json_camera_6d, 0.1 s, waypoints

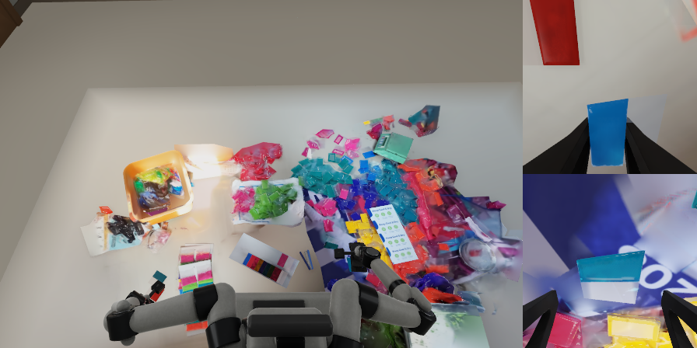R 430 404 1416, 1 55 83, 6 -83 55, 84. L -471 585 1313, 3 55 83, 87 40 -29, 26. Camera 1465, -2 -55 -83
{"right": {"position": [0.430, 0.404, 1.416], "rotation": [-0.998, -0.048, 0.044, 0.064, -0.833, 0.550], "gripper": 0.084}, "left": {"position": [-0.471, 0.585, 1.313], "rotation": [0.496, -0.734, 0.465, 0.868, 0.400, -0.295], "gripper": 0.026}}

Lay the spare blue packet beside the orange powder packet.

{"right": {"position": [0.430, 0.404, 1.416], "rotation": [-0.998, -0.048, 0.044, 0.065, -0.833, 0.549], "gripper": 0.085}, "left": {"position": [-0.475, 0.585, 1.314], "rotation": [0.494, -0.733, 0.467, 0.869, 0.403, -0.287], "gripper": 0.021}}
